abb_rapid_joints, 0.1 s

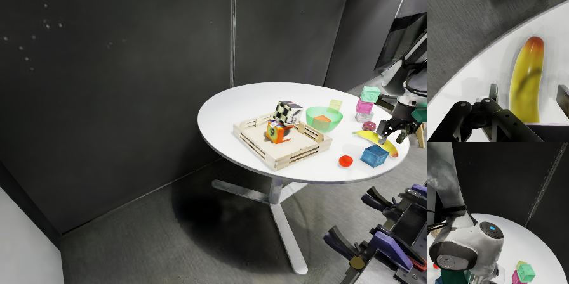R joints -32 30 -14 -131 18 159 -29, 349 -388 37, 0 0 -100, 54 84 0, 70. Camera 215 545 525, 67 -47 -57, -59 -81 -4
MoveAbsJ [-31.9,29.9,-14.3,-130.7,17.6,158.5,-28.7], vmax, fine, tool0;
g_MoveTo 69.8;

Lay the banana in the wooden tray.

MoveAbsJ [-33.4,32.9,-12.8,-128.2,18.9,159.2,-29.5], vmax, fine, tool0;
g_MoveTo 70.2;
